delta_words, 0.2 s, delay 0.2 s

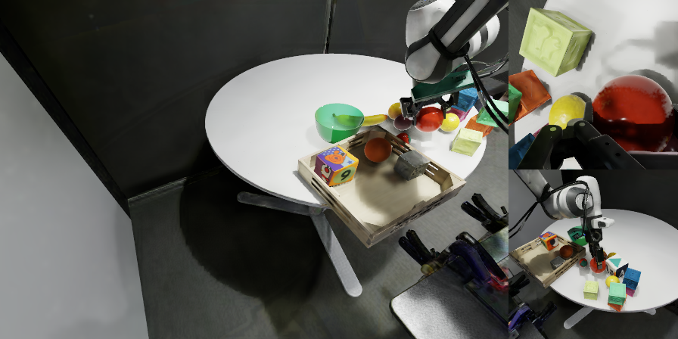R 501 491 655, 35 93 -5, -92 36 14, 73. Camera 554, -6 71 70, 100 8 0

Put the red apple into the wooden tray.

R left 53 up 75 near 42 tipaway 1 cw 6 tipleft 5 close 40
